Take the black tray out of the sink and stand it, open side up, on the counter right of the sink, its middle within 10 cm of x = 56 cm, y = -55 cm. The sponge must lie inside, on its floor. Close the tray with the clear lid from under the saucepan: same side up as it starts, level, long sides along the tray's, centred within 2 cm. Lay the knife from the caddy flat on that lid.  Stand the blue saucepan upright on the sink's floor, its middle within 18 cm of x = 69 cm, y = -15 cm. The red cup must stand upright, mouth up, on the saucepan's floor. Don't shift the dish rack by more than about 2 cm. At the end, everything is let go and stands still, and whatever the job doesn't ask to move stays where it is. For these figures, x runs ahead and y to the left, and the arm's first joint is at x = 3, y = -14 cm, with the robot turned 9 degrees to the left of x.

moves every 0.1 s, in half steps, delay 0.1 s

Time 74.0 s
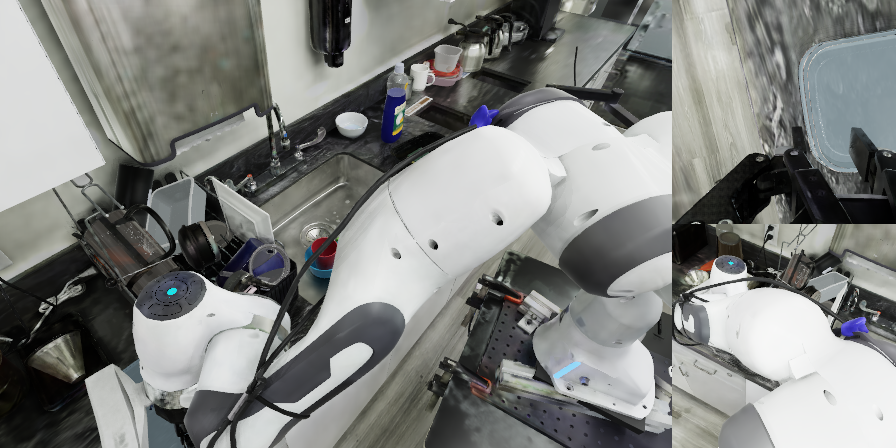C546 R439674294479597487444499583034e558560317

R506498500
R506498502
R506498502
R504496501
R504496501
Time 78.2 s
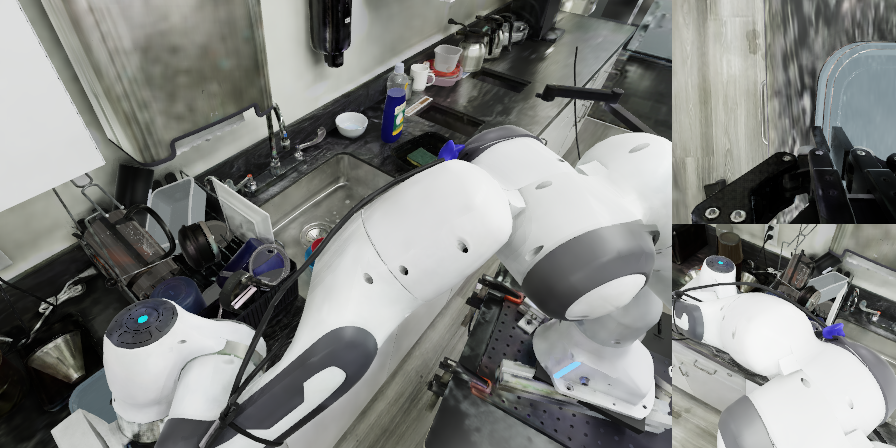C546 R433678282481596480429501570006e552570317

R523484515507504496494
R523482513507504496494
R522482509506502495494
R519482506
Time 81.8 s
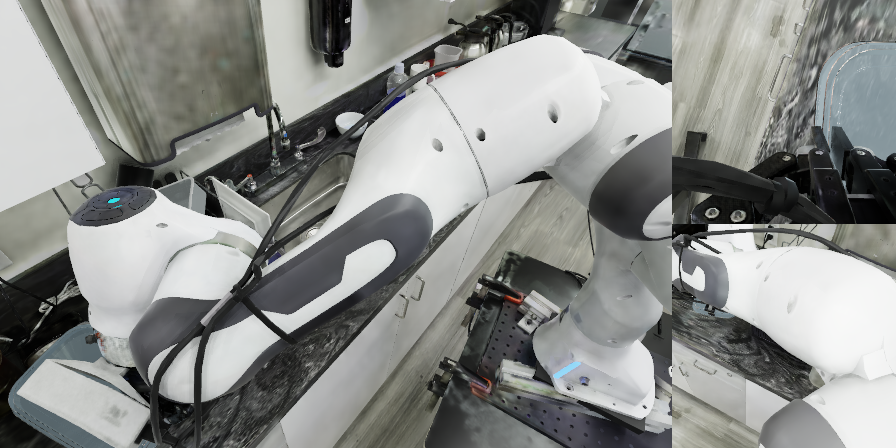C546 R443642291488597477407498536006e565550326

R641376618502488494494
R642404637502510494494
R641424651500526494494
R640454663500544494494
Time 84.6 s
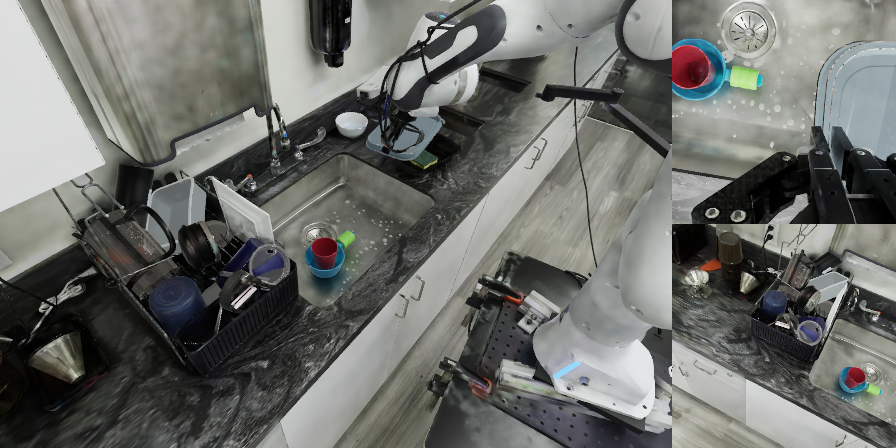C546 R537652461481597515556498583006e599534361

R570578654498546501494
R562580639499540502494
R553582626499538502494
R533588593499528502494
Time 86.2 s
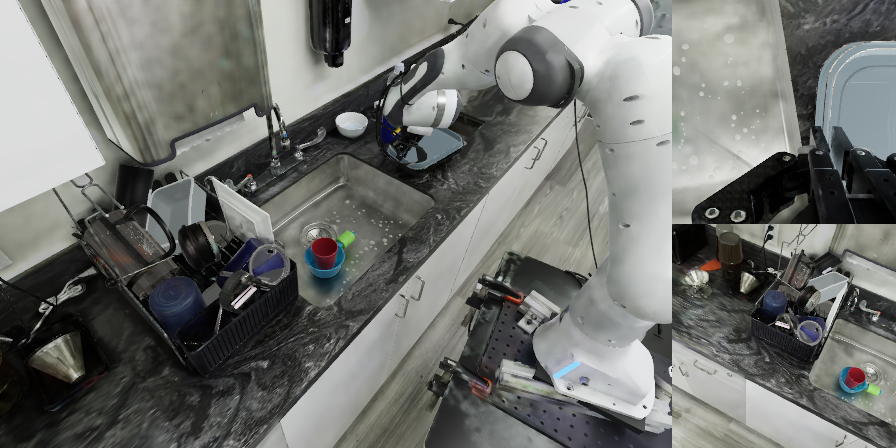C546 R552682493486597520579498561006e584555386

hold
hold
R501498496
R499498496
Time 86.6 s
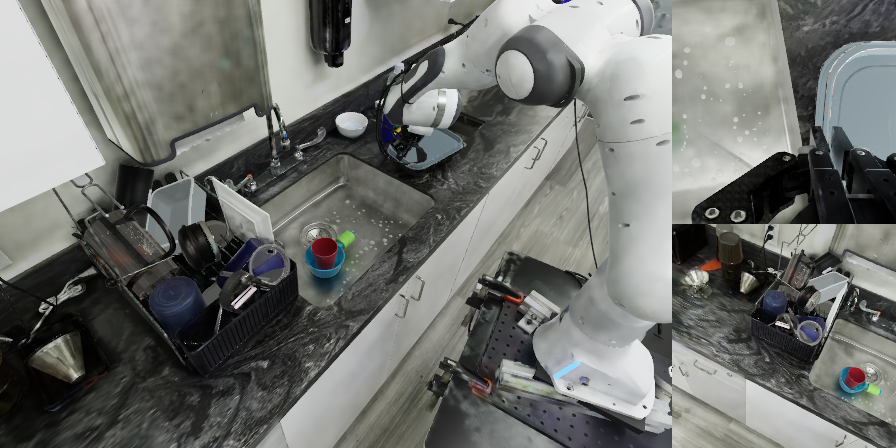C546 R552682493485597520580499560006e585555386

R499498496
R501498496
R501496496
R501496496
R501496496
R501496496
R501498496
R501498496
R503498497
R503500497
R503500497
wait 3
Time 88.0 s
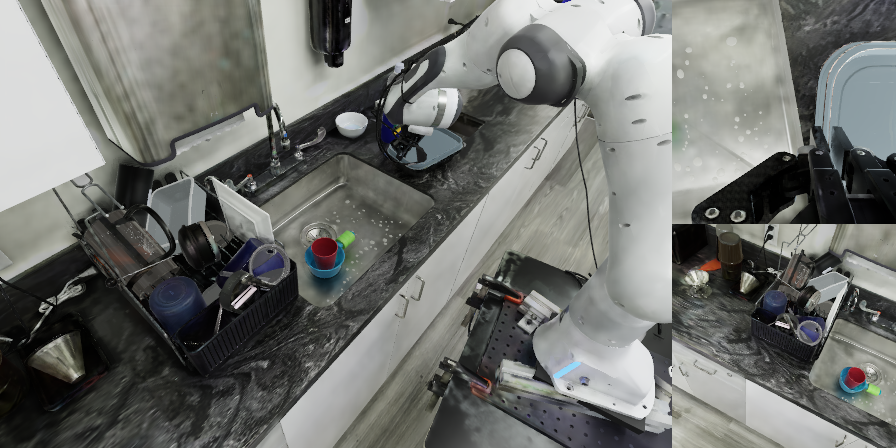C546 R552682493485597520580500560006e585555386

hold
hold
R500500500501498498524
R500500500501498498524
R500500500501500498523
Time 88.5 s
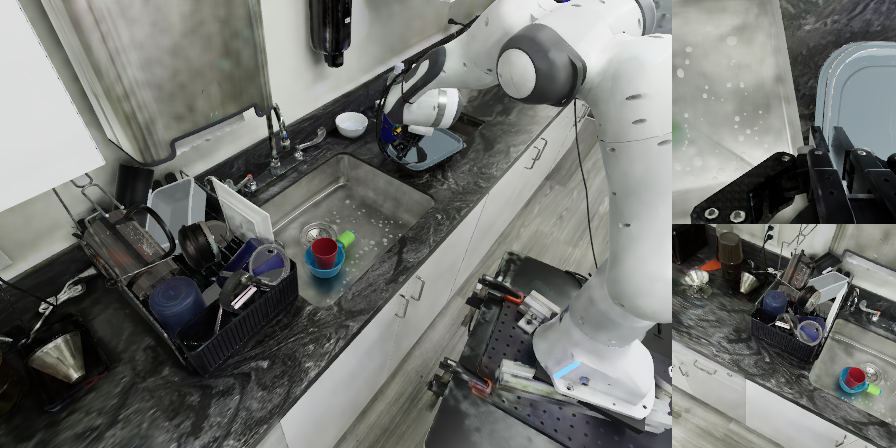C546 R552682493485597520580500561011e585555386

R500500500498500499515
R500500500498500499506
hold
hold
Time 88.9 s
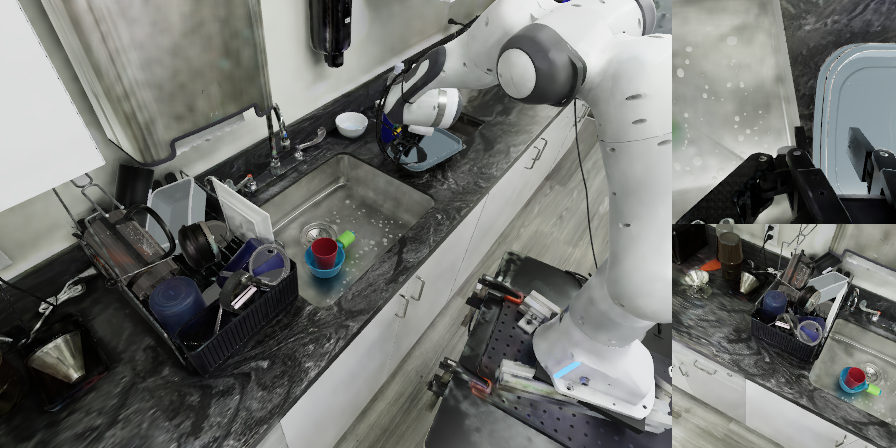C546 R552682493485597520580500561031e585555386

hold
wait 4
R502470499
R503442497
R491418468496486501500
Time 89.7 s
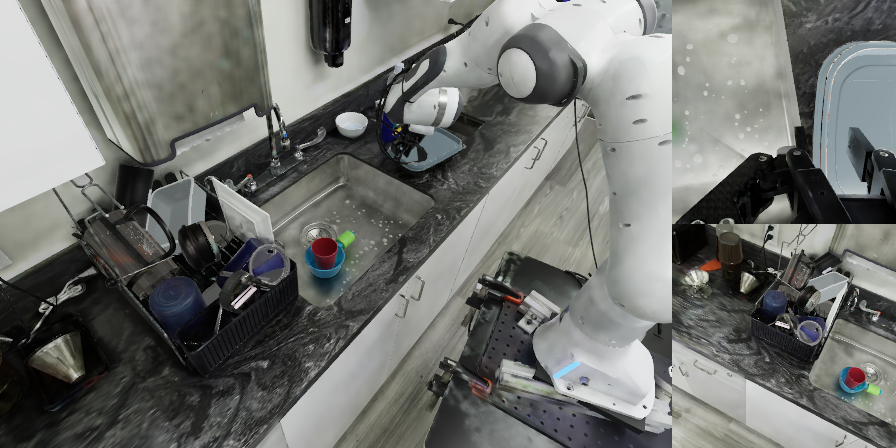C546 R553681493485597519579500561031e586554385

R474404438491472502500
R458408402485454502500
R450416377480440503500
R446428362477430502505
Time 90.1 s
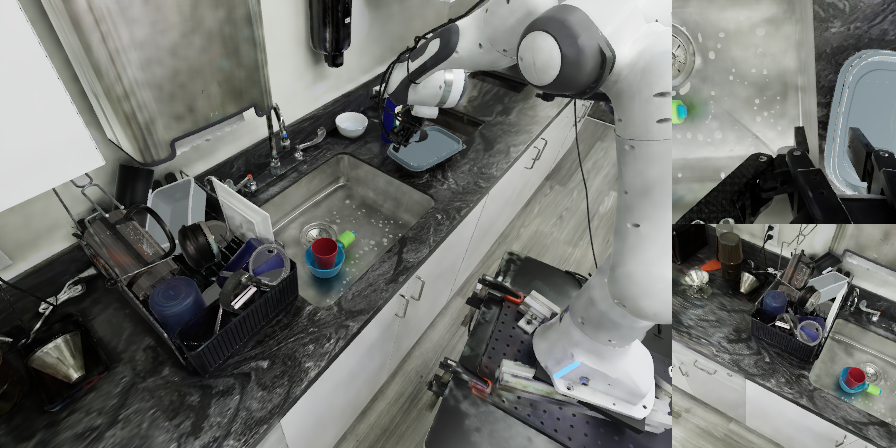C546 R549668486483598512570503572031e589547380

R442436356475426499505
R440442356476422497507
R437446359476422495500
R434448360479420494500
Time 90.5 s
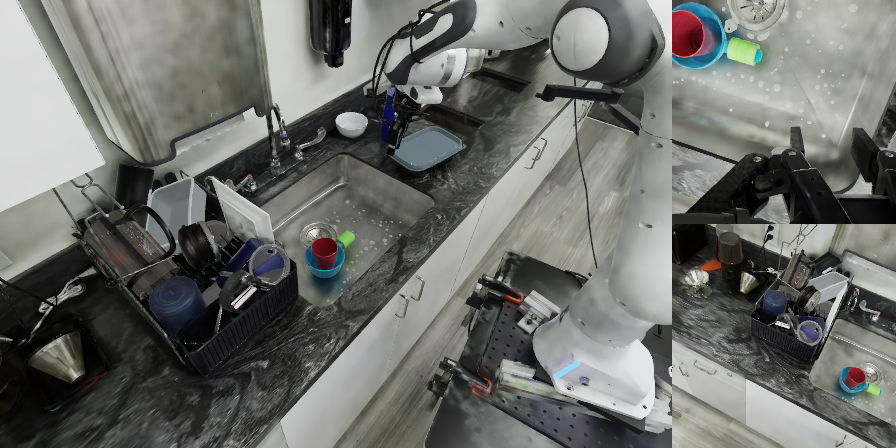C546 R540657466483598492539514591037e594541372

R433448366479420492500
R429448371481420488500
R428448375481420486500
R425448376484420483505
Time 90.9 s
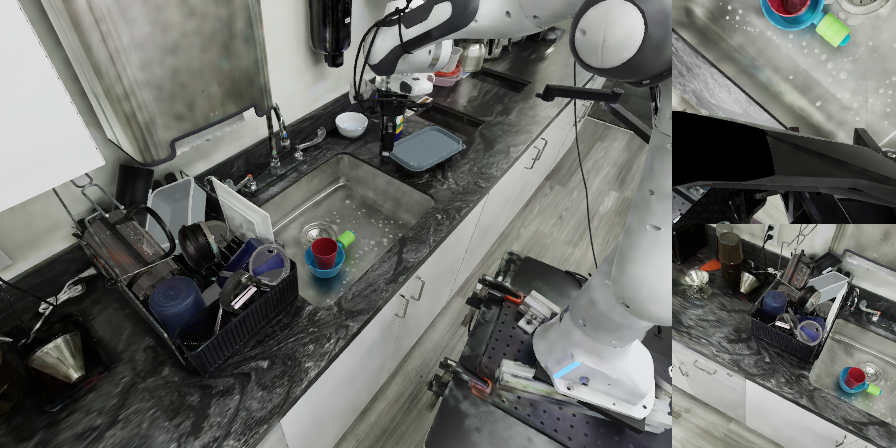C546 R531649444496597475502525597038e594538367

R425450376486420483505
R424452376489420482505
R422454373491420481500
R420454373493420479500
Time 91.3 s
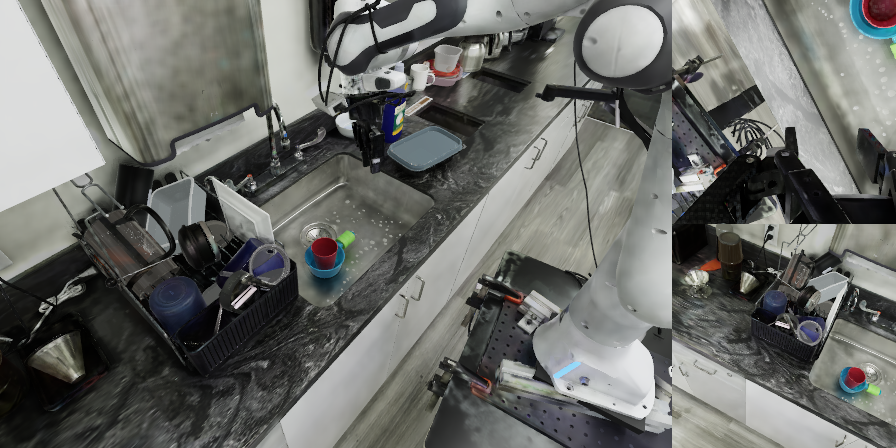C546 R521640423517594470468534588044e590538363

R418456374493418479500
R414460373496418478500
R410464372498418479500
R406470371500418477500
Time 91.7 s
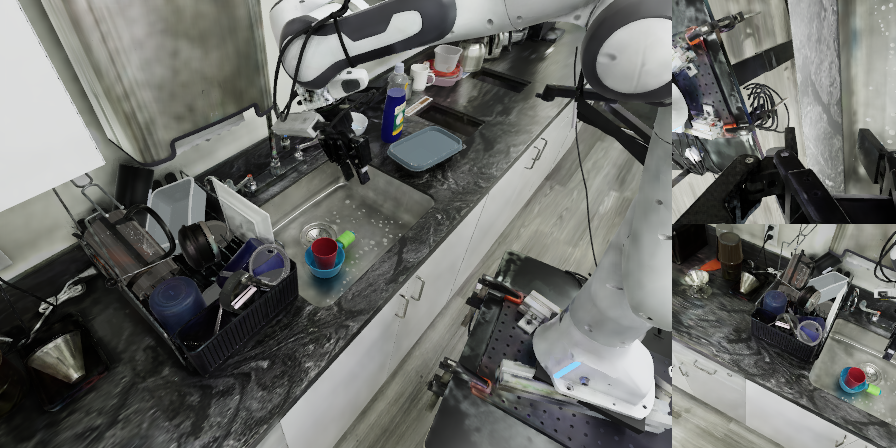C546 R512630401539590479440542569044e584538357

R403472368502418478500
R400476369504418478500
R398480370506418479500
R398488377509420478500
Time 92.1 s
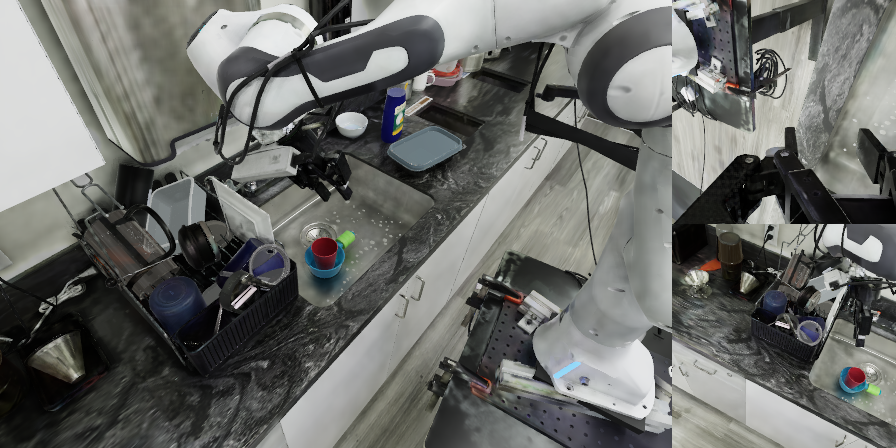C546 R502623380554584502423548542044e576541349

R399494383509420478500
R398504391509422476500
R398510398512422474500
R400520406514424475500
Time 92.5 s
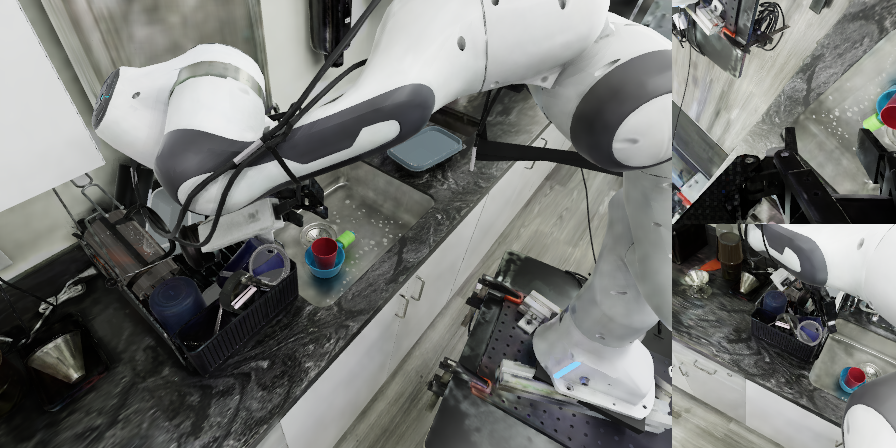C546 R491618362557576531418555514044e567547339

R403528411516426473500
R407536419518426474500
R410540424520428473500
R418546432522432475500
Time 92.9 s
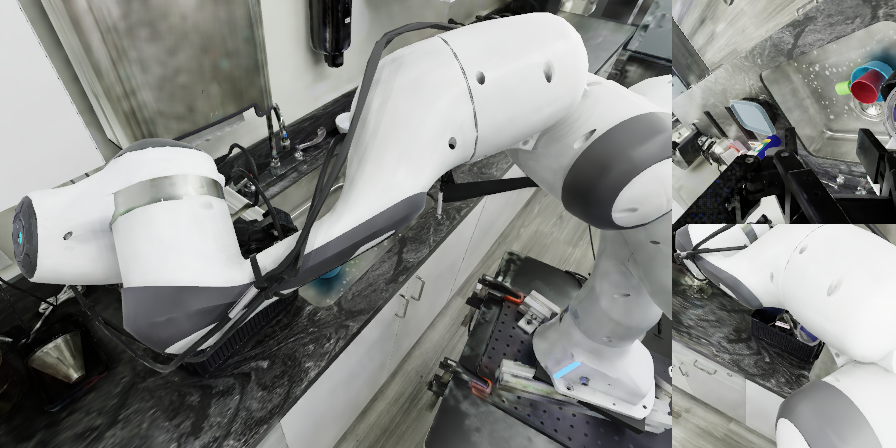C546 R480618350548564560424565492044e560555328

R424548440523436478500
R436548454518448482500
R445546465510456486500
R460542480503470490500
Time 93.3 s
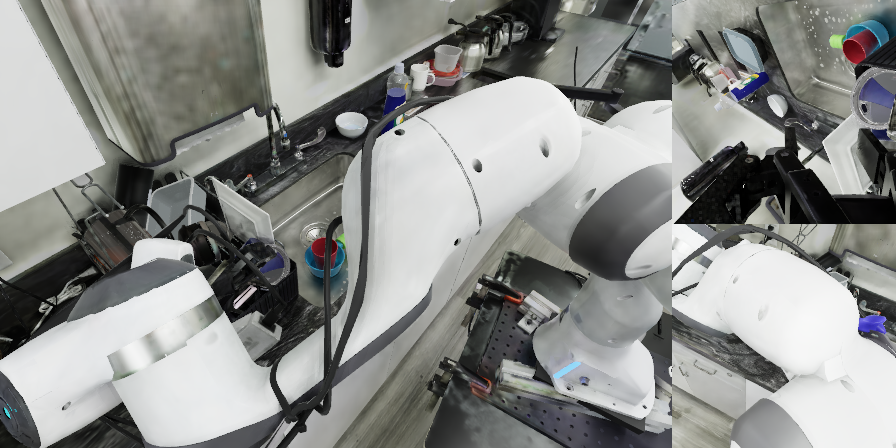C546 R471621342534549580435574482044e557561319

R469536491498480493500
R477532493495486494500
R479530494493488496500
R481532493493490496500
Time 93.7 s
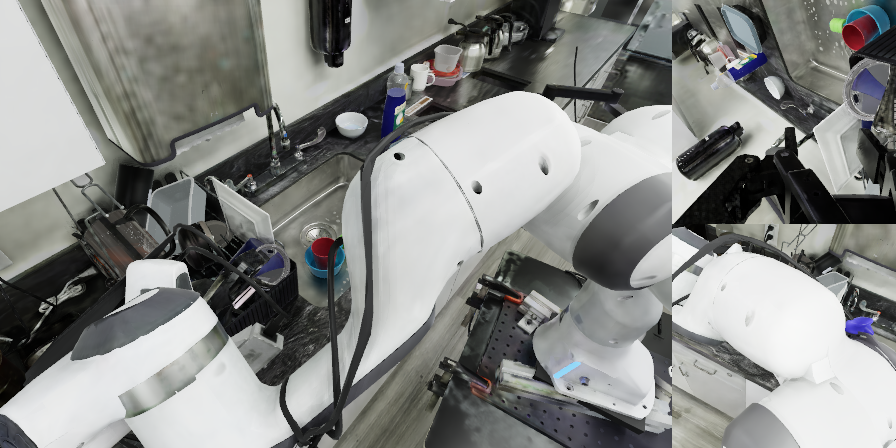C546 R469622341530546584438576481044e557562318

R481532493493490496500
R485528494495492496500
R491522495495496496500
R495514496
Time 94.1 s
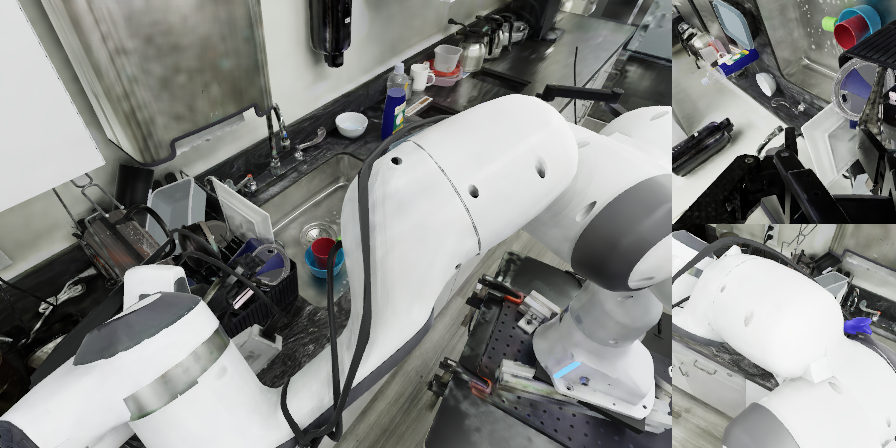C546 R467624340527547584439576477044e557562318

R499506498
hold
hold
hold
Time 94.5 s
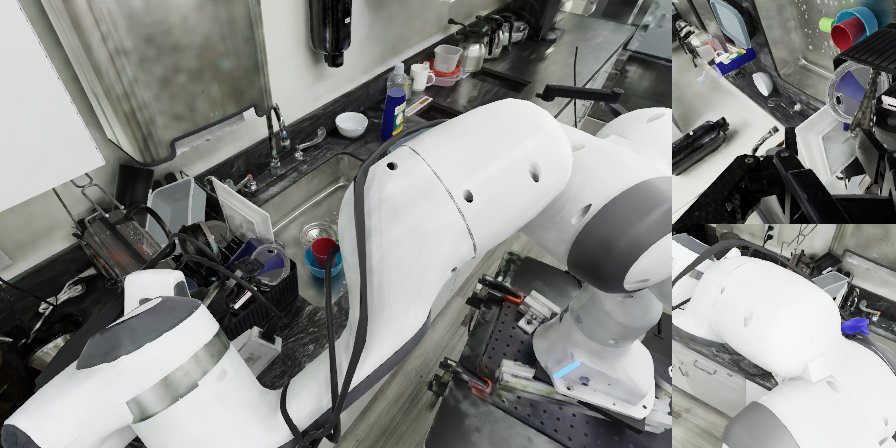C546 R467626340527547584440577476044e556563318

hold
hold
hold
hold
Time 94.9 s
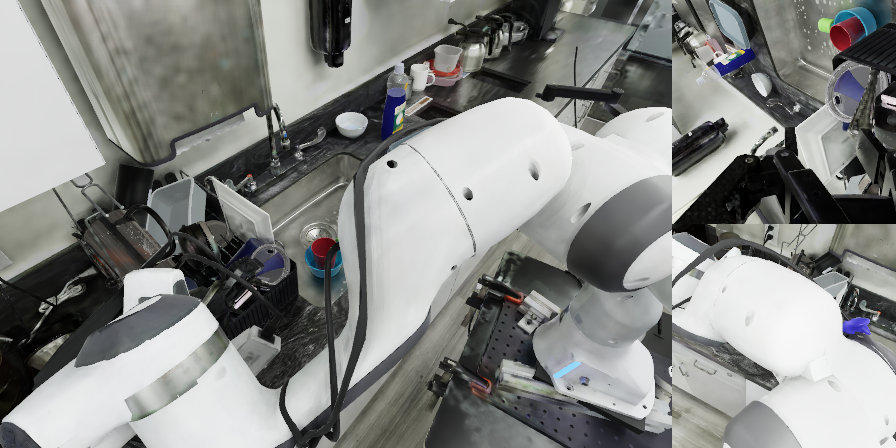C546 R467626340527548584440576475044e556563318

hold
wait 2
R501508502500490508500
R498514506497482518500
R497522512495468530500
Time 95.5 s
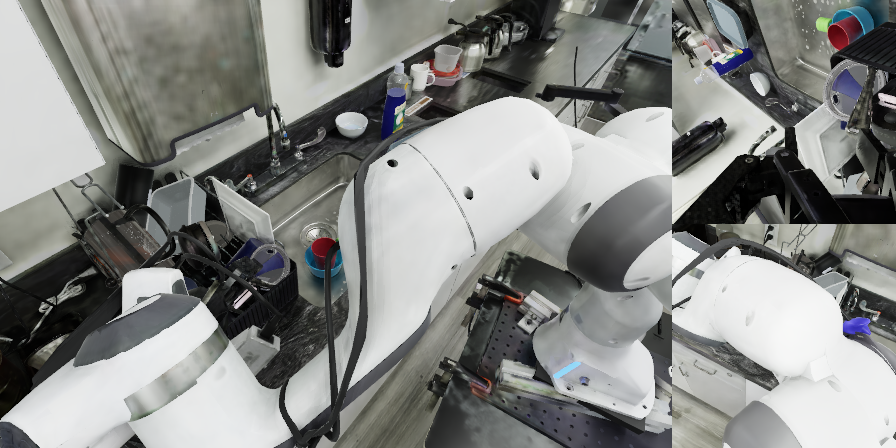C546 R466627340525549584439575474044e557561318

R504520522495456540500
R513518529495450546500
R524518532494446548500
R535530537495454540500
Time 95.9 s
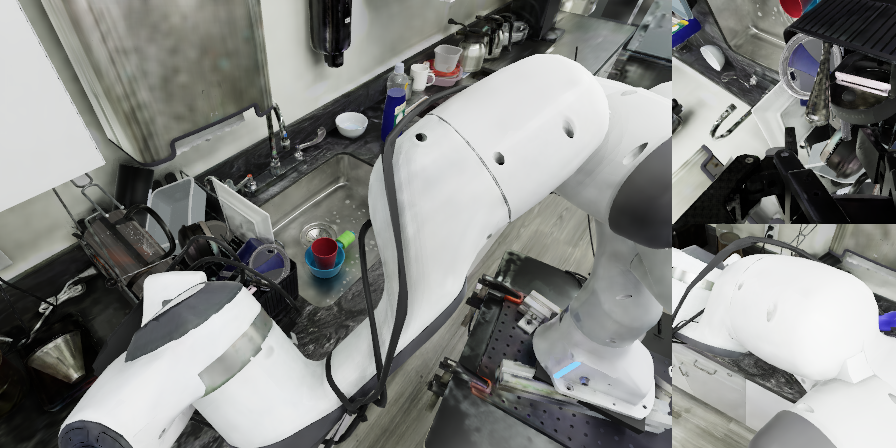C546 R459631340499555583433561458044e564552323

R538542540494460534500
R539548538498474522500
R532546534499484512500
R526536526500492506500
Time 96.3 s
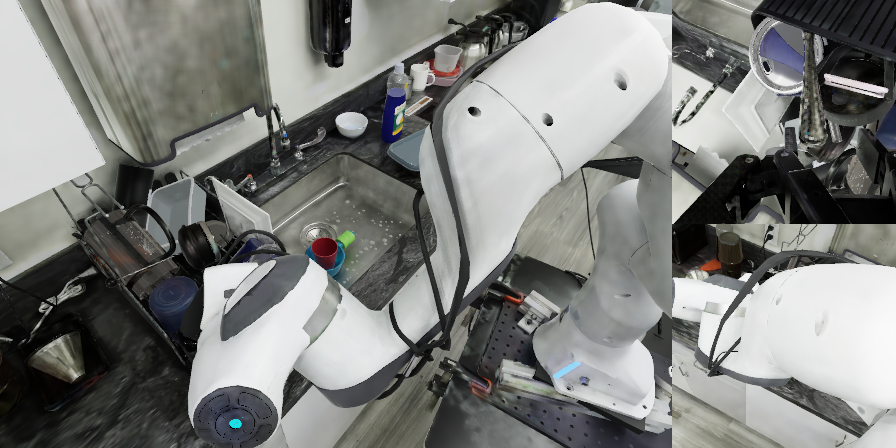C546 R460637345476556580433550445044e574542328

R515524519501494504500
R513512514501494504500
R510506509501496504500
R510504509501496504460
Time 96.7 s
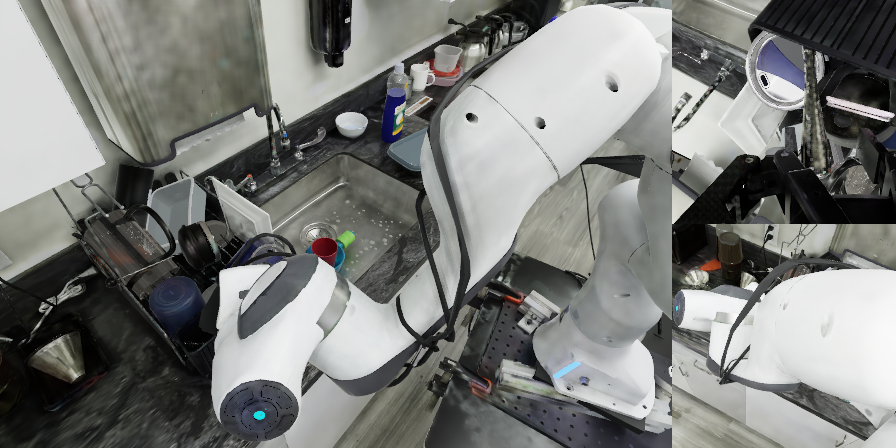C546 R462641347475556579433549444044e575541329

R510502509501496504460
R510502509501496504460
R510502509501496504468
R508506502499496504477
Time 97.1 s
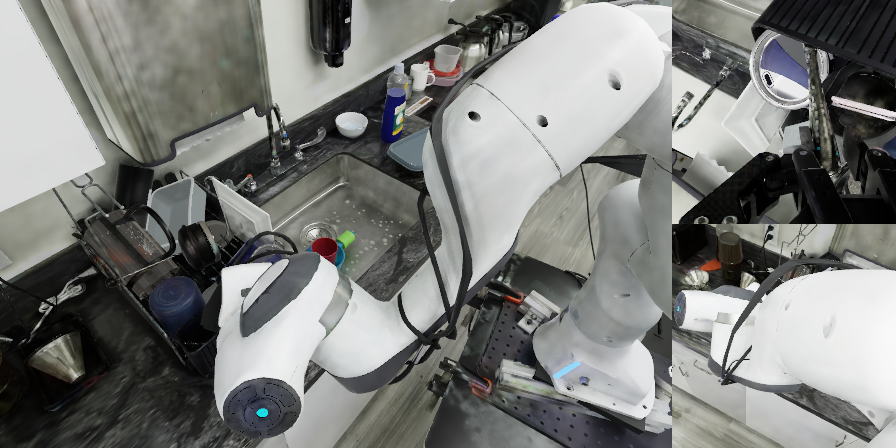C546 R462640348474555579433549444023e575541329

R506508500499496502479
R504508499499498502479
R504508499499498502479
R504506499
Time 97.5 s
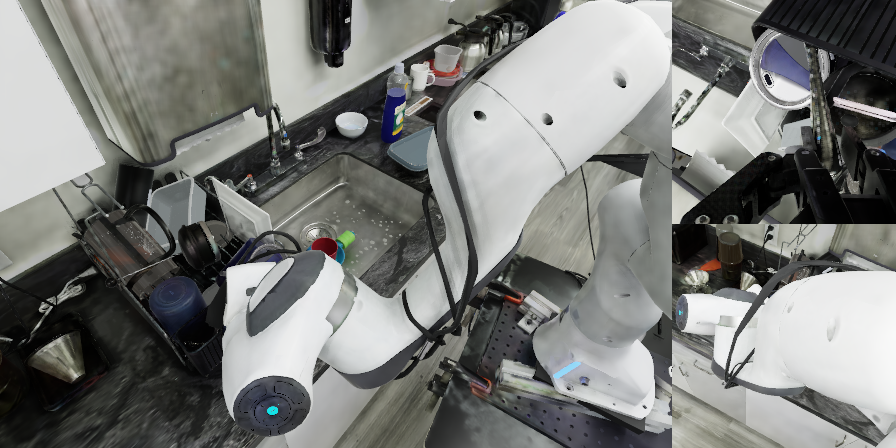C546 R462640348472555579433548443021e576540329

R504506499
R501502496
R499500496
R490474483
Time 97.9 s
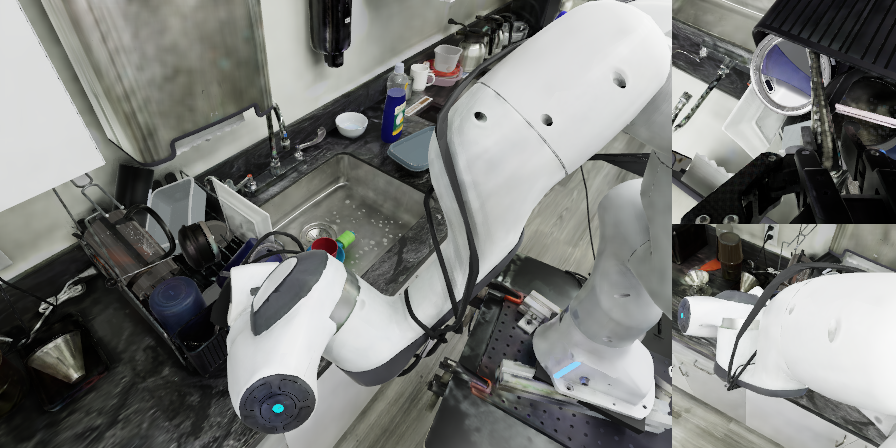C546 R463641348472555579433548443021e577540329

R484450470
R475420457
R468396447
R471380450498496493490
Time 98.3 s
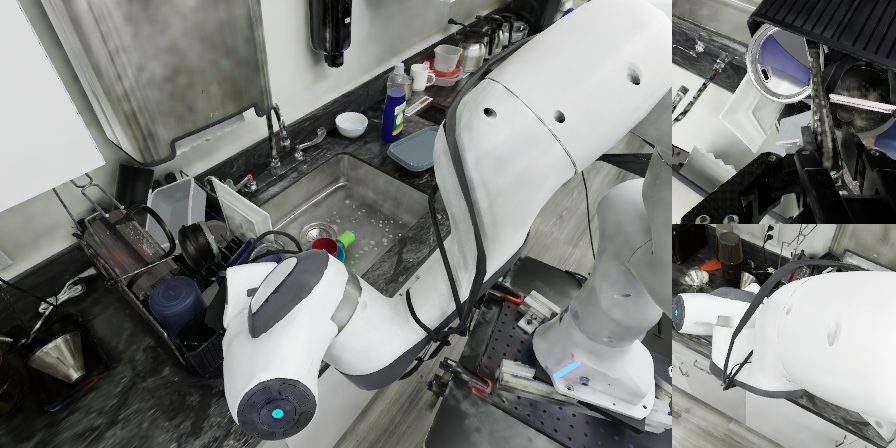C546 R461637345469555578433546441021e578539328

R479370458497490489490
R491374474491476481490
R501380488486464475490
R512388501486454471490
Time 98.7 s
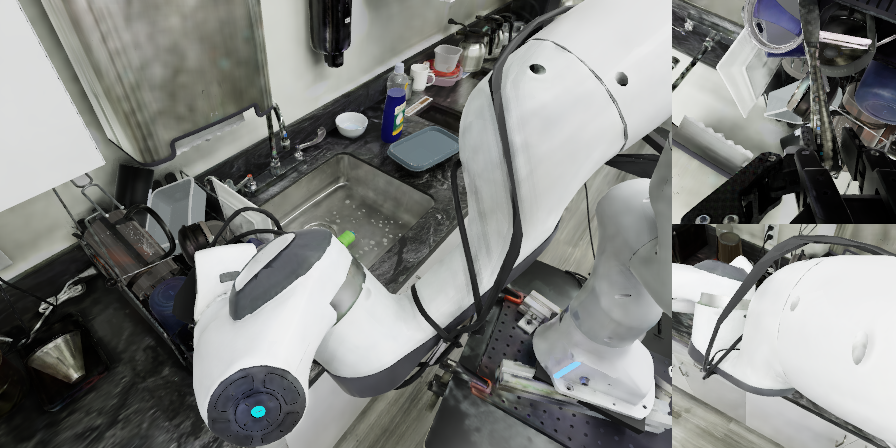C546 R456622337465558573440546434021e583536328

R521396514486450469490
R528404519489450468490
R531412515491450468490
R530428511495458474490
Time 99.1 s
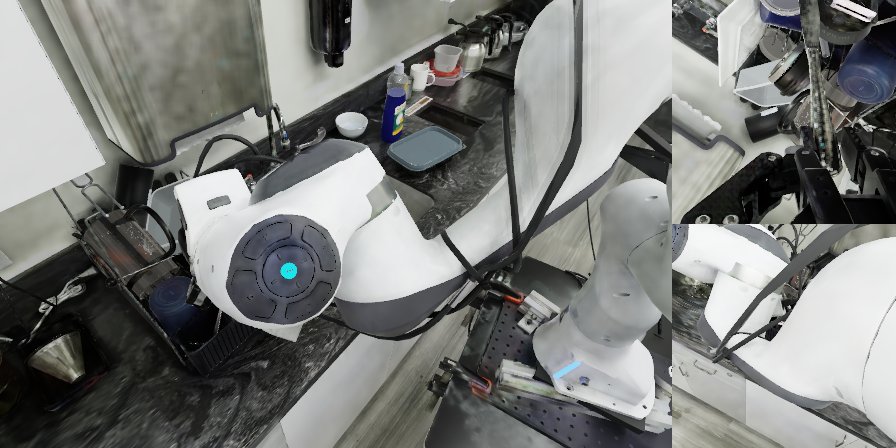C546 R456607337456569558465546419021e595531331

R527444508498466479490
R521468506501478484490
R517486507499488487490
R512496508501494490490
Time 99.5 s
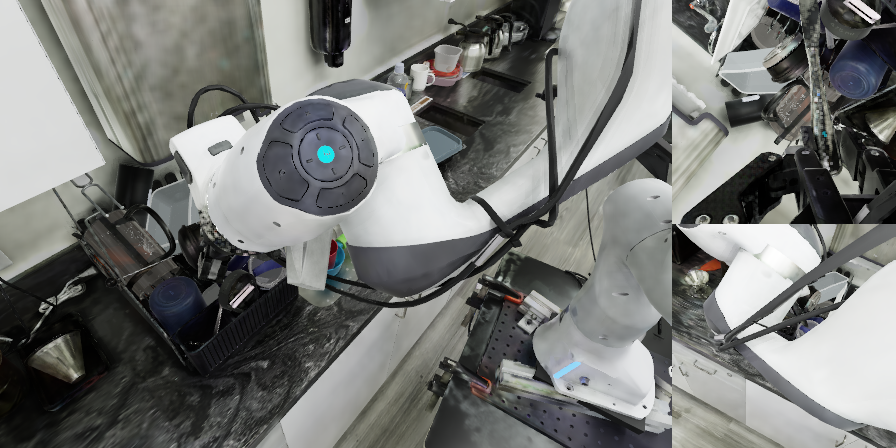C546 R458599337453573549482547413021e603528332

R508498509500496492490
R507496510500498494490
R507494510
R505492510
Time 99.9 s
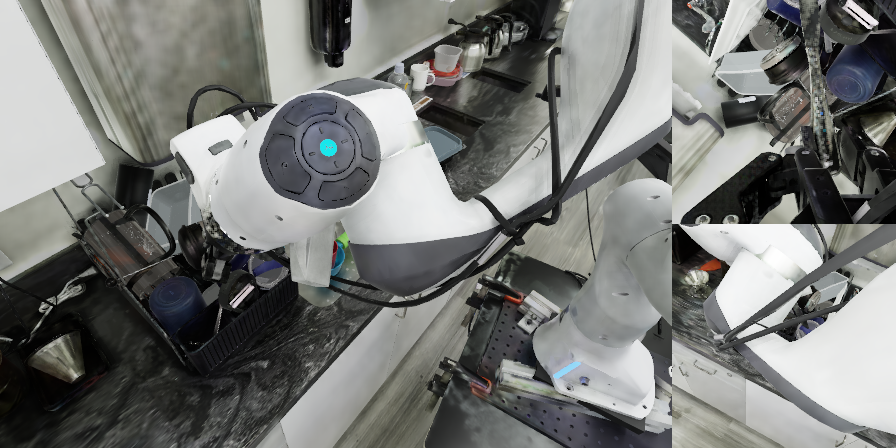C546 R459599337454574548485547413021e603528332

R505492506
R502494501
R503498497
hold
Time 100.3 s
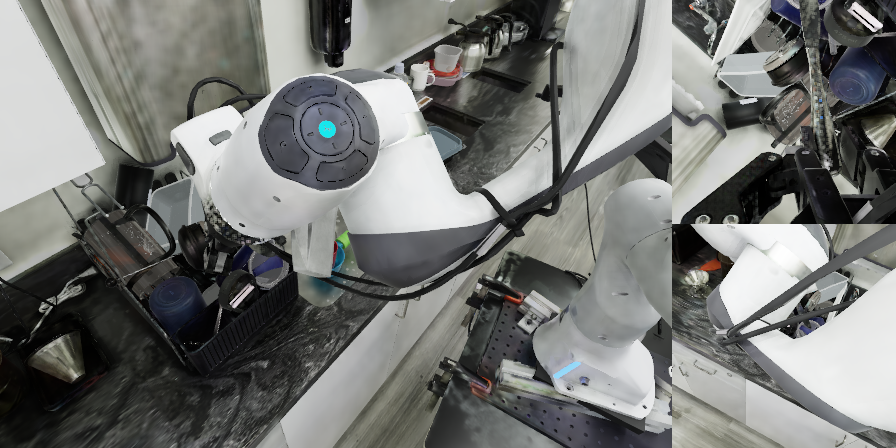C546 R459598338454575548486547413021e604528332

hold
hold
hold
hold
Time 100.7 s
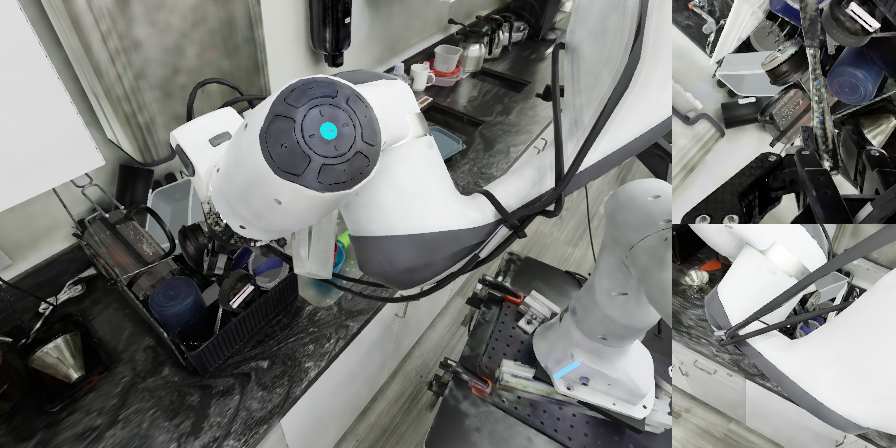C546 R459598338454575548486547413021e604528332

hold
hold
hold
hold
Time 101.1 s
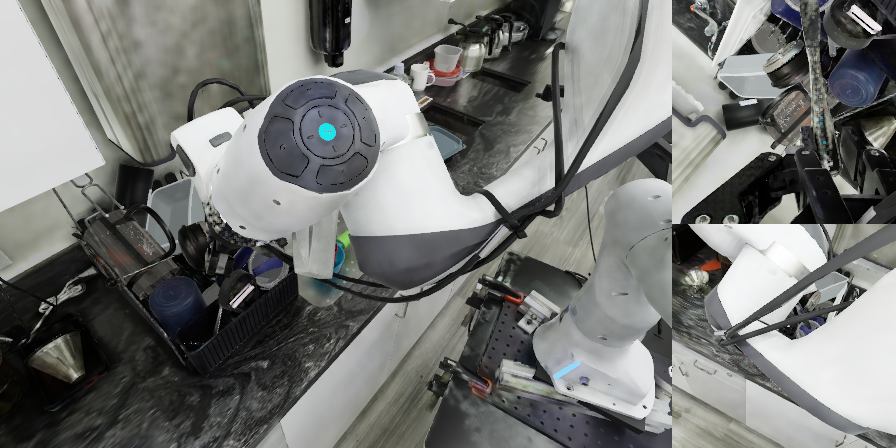C546 R460599338455575548486547413021e604528332

R512510524495502488490
R525522549490504478490
R547540591484504460490
R562548624479504450490
R572556646478500446490
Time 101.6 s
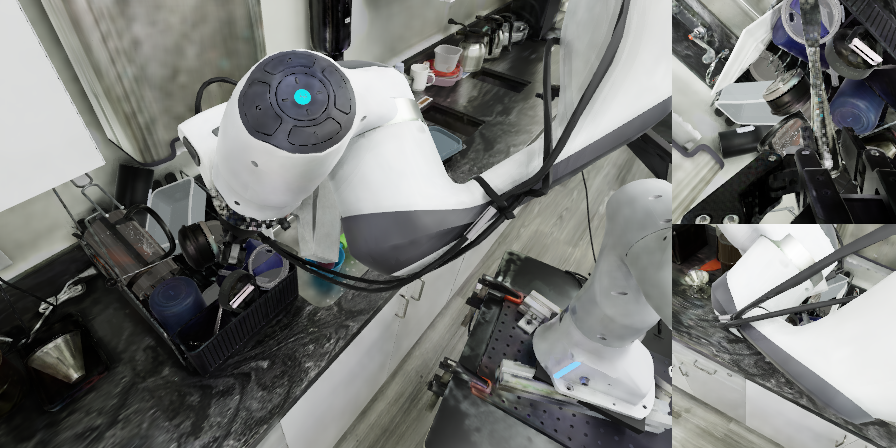C546 R465603345467583545489544411021e604528333

R576560655478496446490
R576562653482490449490
R575566651483486451490
R574568648486480456490
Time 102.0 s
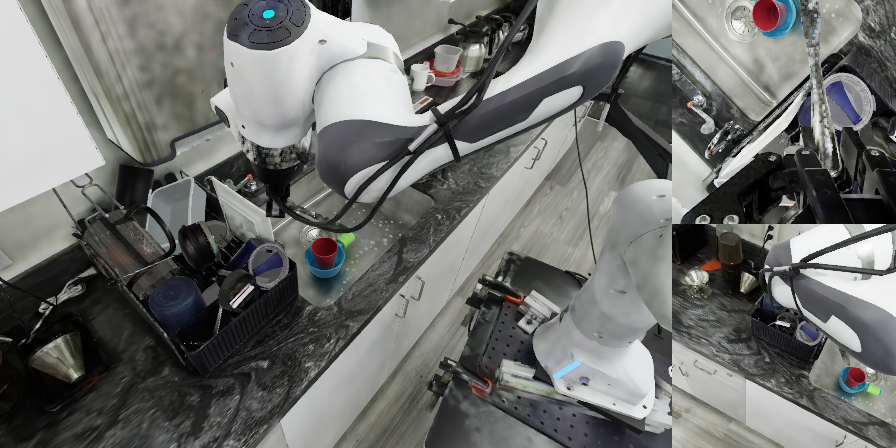C546 R479612369492593535501536407021e603528337

R574568648488478461490
R576568649490476464490
R582568649491476466490
R588570650493478467490
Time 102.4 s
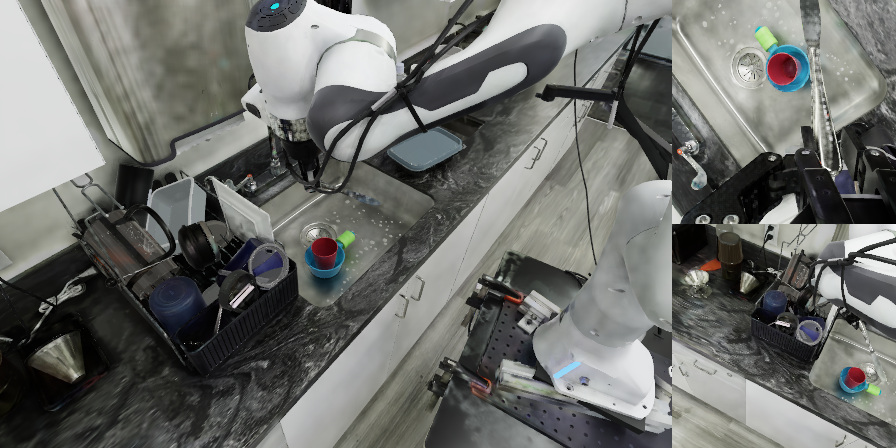C546 R492621391508595530517528406021e600529342

R590570651495480467490
R591568653499480468490
R592566656501480467490
R594566658503480468490
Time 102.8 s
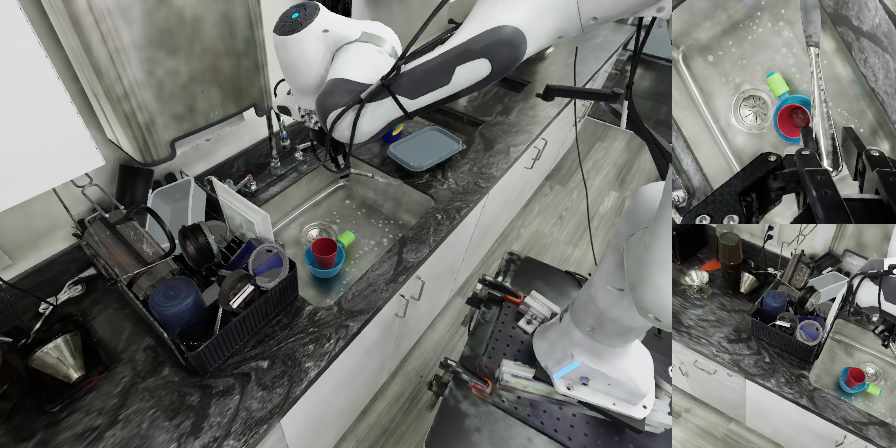C546 R507631413521594526530520407021e597531348

R593566660506480466490
R592566664506482466490
R587566667507482469490
R581564671509482469490
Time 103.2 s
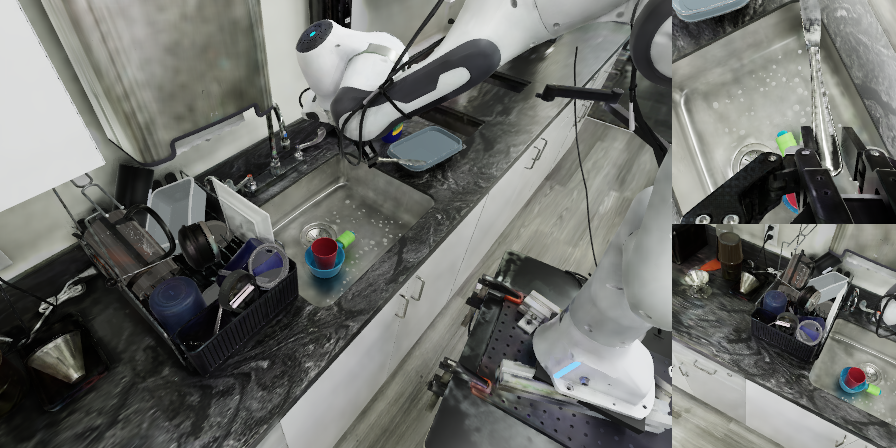C546 R524640434535590528539513409021e593534354

R578564675509482469490
R578564677509482469490
R578566677511482470490
R577566679511480470490
